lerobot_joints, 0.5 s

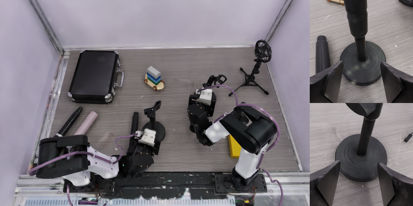R joints 38 104 27 57 54 12, 359 -186 66, 94 -28 -20, -27 -96 7, 60. L joints -81 87 15 50 -62 -16, 185 55 85, 94 -29 -19, -31 -95 -6, 61. Camera -159 12 964, 49 2 -87, 0 -100 -3
{"right_j1.pos": 38.2, "right_j2.pos": 103.8, "right_j3.pos": 26.7, "right_j4.pos": 57.4, "right_j5.pos": 54.2, "right_j6.pos": 11.8, "right_grip.pos": 70, "left_j1.pos": -81.1, "left_j2.pos": 87.0, "left_j3.pos": 14.8, "left_j4.pos": 50.0, "left_j5.pos": -61.7, "left_j6.pos": -16.3, "left_grip.pos": 71}

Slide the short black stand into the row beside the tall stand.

{"right_j1.pos": 37.4, "right_j2.pos": 103.5, "right_j3.pos": 26.5, "right_j4.pos": 59.3, "right_j5.pos": 54.6, "right_j6.pos": 13.6, "right_grip.pos": 69, "left_j1.pos": -81.4, "left_j2.pos": 86.5, "left_j3.pos": 15.5, "left_j4.pos": 50.3, "left_j5.pos": -61.9, "left_j6.pos": -17.3, "left_grip.pos": 70}
